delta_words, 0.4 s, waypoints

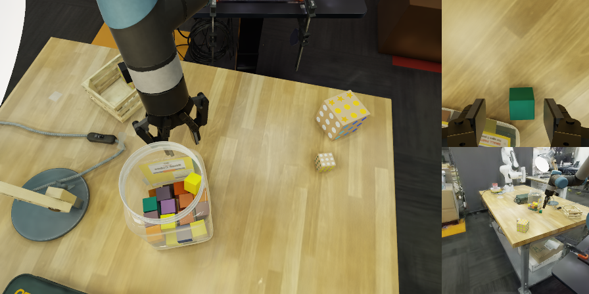R -76 484 257, 12 97 -20, 88 -1 48, 45. Camera 557, 0 89 45, 100 0 0

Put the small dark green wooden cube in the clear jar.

R right 11 up 4 near 6 tipnear 2 cw 1 tipright 1
